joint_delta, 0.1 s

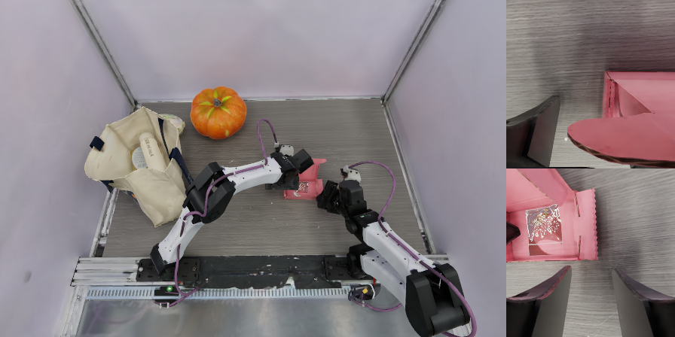R joints 16 50 12 -4 3 27, 234 -233 39, 74 15 -66, -9 -95 -31, 46. L joints -56 131 103 -46 -23 -52, 301 -75 20, 46 1 -89, -2 -100 -2, 66. Camera -168 12 962, 50 1 -87, -1 -100 -2

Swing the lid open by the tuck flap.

R341542483558256460501 L500503491513500504501
